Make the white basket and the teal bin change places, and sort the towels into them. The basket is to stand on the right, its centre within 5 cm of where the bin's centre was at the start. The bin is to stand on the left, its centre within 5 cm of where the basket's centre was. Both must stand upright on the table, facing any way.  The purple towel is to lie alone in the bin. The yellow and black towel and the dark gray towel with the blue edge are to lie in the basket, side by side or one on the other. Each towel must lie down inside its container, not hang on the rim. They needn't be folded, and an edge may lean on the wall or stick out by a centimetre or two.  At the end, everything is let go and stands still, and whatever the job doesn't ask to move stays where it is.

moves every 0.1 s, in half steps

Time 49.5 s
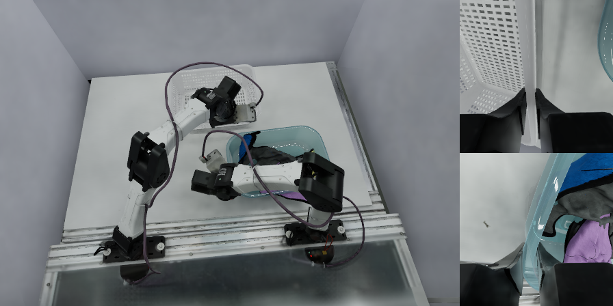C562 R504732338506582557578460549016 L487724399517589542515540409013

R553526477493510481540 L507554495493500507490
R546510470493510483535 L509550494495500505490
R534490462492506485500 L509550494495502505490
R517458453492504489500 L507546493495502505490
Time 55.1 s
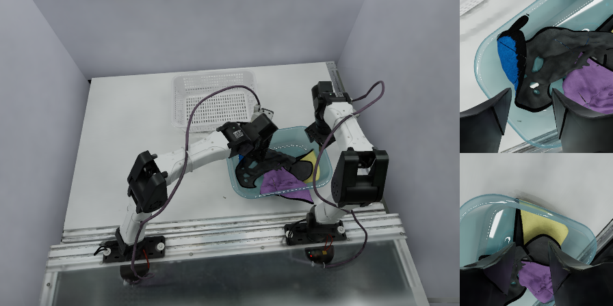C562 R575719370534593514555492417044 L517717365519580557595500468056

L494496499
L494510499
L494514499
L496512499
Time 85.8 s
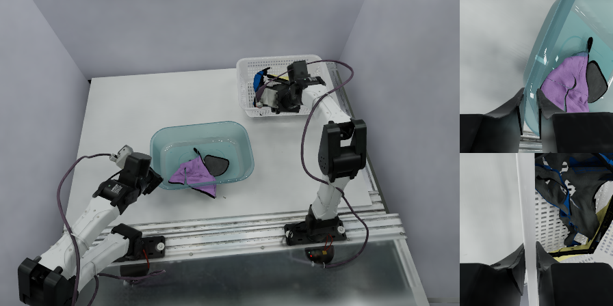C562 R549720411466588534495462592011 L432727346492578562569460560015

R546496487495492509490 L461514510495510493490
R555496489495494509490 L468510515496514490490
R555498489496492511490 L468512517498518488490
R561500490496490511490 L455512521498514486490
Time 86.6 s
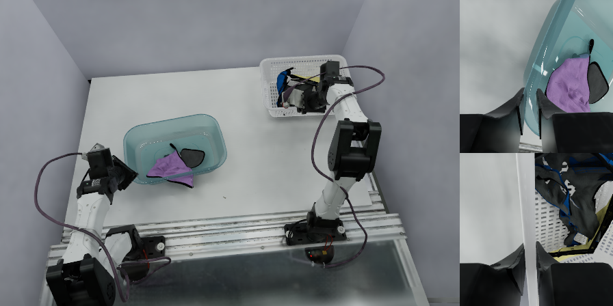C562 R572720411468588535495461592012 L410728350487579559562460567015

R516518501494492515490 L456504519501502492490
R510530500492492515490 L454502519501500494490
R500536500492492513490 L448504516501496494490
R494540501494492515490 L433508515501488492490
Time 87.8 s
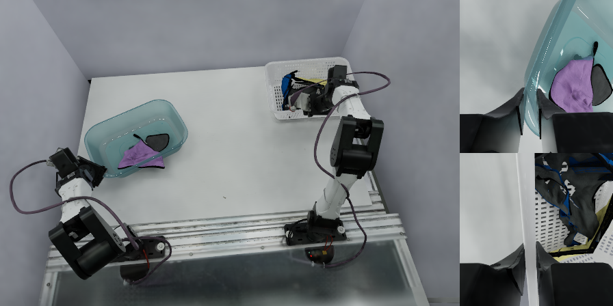C562 R577725412468588535493461592012 L381732355472577557543457579016

R483526495494496515535 L508544497497504492490
R483524495494496515535 L513540492494504491490
R484518490492498513530 L515536490494506491490
R487522482487500510500 L515534490494506491490
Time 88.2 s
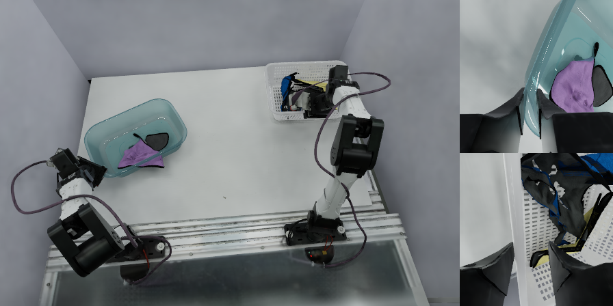C562 R576726414463585537493458590045 L380733356472577557543456579016

R492524477485502506500 L515534490494506491490
R496518476486502502500 L515534490494506491490
R499510480490502500500 L517530489493506491490
R507490479492502499500 L517526489493506493490
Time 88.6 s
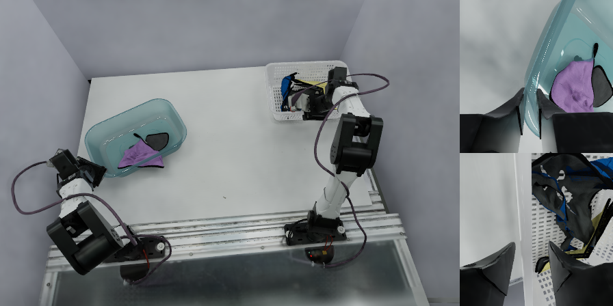C562 R575728412461586533494462592045 L380734357472576559543455578016

R515472477 L516526485491504493490
R526444474 L518526483491502493540
R534414474 L517526481489502492540
R529404481508500497500 L517524481489502492535
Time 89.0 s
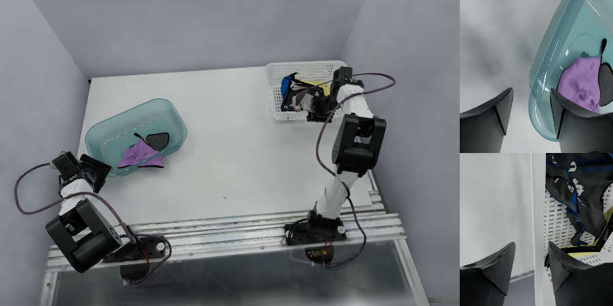C562 R579726408461587529496467594045 L382738354475579556543457580054

R526392476510498496500 L510488486
R524388470510496498500 L506462487
R522398472508496499500 L506456485
R520410475508496499500 L506436475507500503500
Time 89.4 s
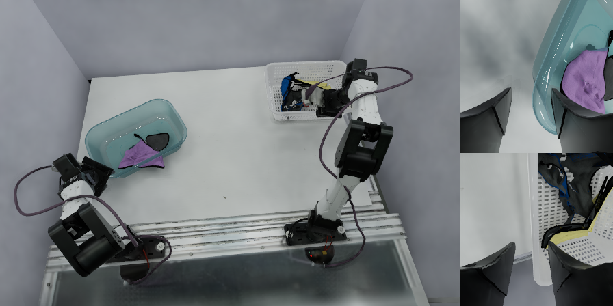C562 R584714405461587531497466594045 L384738351477581554542459581055

R512422476506496497500 L509420466507500503500
R506436477506496497500 L511420468
R501448484506496497500 L513416470
R500456490508496497500 L516428471
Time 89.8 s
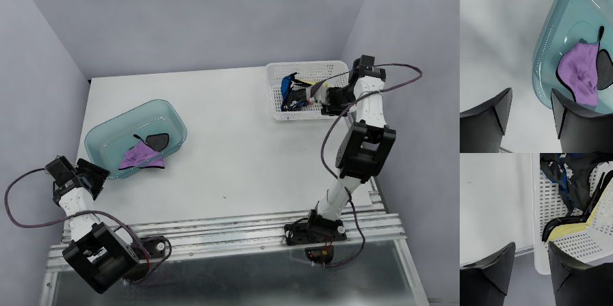C562 R585709403461587529496467594045 L385729345474580555542459581055

R499460496510496496500 L516436471
R500462500510498496500 L515440477
R500462502510498496500 L514446484
R500462502512498496500 L511450490506502499500
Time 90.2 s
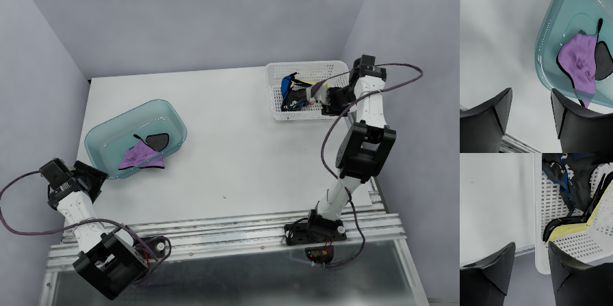C562 R585708403460587529496467594045 L387724340475581553542459581055

R500466502512498496500 L507452493506502499500
R500476500508498497500 L506452497508502501500
R500490502 L504452497509502503500
R500504502 L506452499509502503500
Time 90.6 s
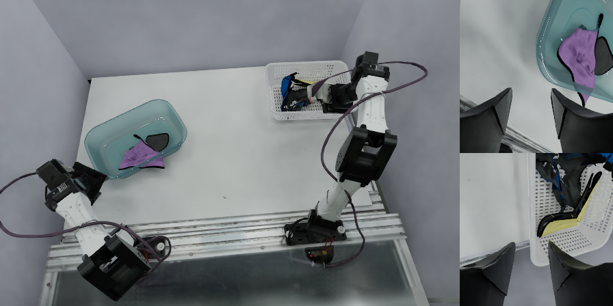C562 R585703402462586533494462592045 L388722338477582552542460582055

R502510502 L504452499509502503500
R502512502 L501456504511502502500
R502510502 L499462506511500502500
R502510502 L499466508511500504500
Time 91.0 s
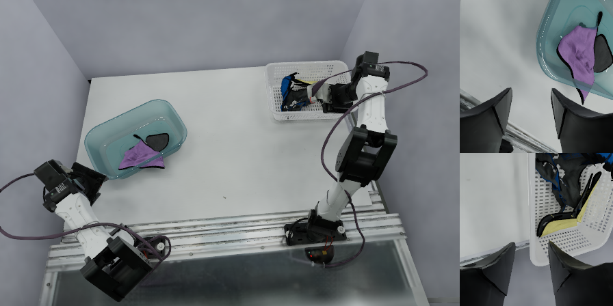C562 R585703402462586533494462592045 L388720337477582552541460582055

R500510502 L498466511511502504500
R500510502 L498466511511502504500
R500510502 L498468512511502504500
R500506500 L498470511509500505500
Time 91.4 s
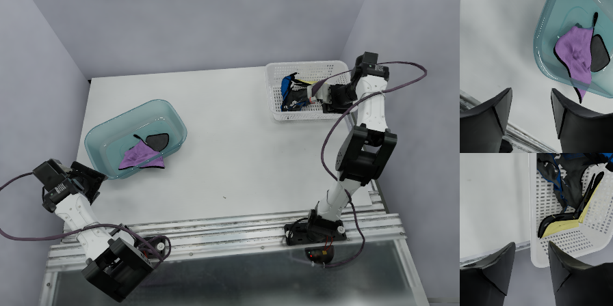C562 R585704402461587532494463593045 L388718338476581554542458580055

L497478509507500503500
L499490504
hold
hold
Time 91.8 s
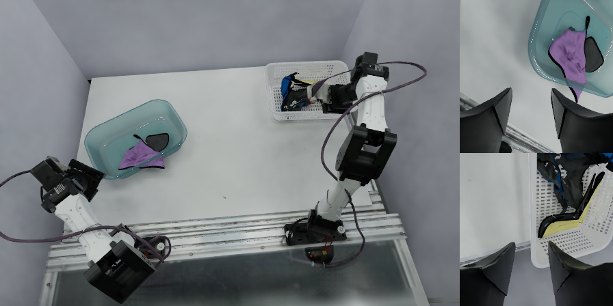C562 R585704402461587532494463593045 L388716339475579556543457579055

hold
hold
hold
hold
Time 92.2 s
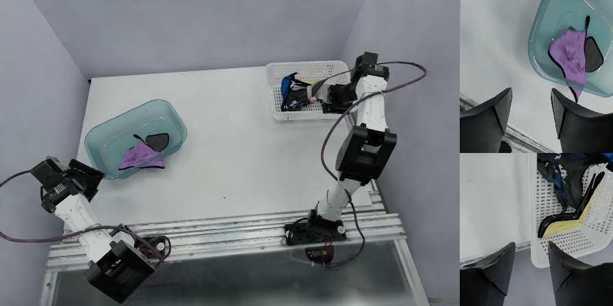C562 R585704402461587532494463593045 L388716339476579556543457579055

hold
hold
hold
hold
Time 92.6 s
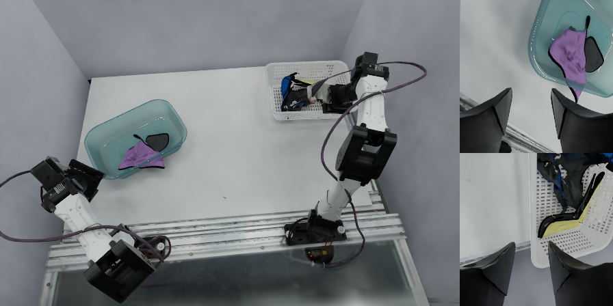C562 R585704402461587532494463593045 L388716339476579556543457579055

hold
hold
hold
hold
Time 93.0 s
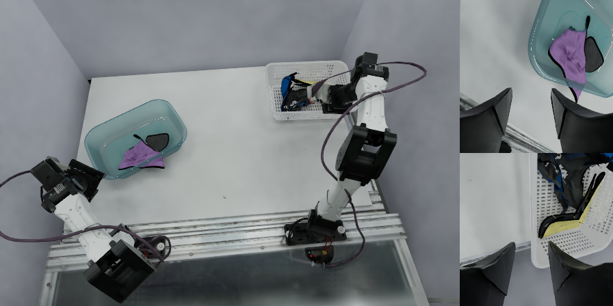C562 R585705402461587531494464593045 L388716339476579556543457579055

done
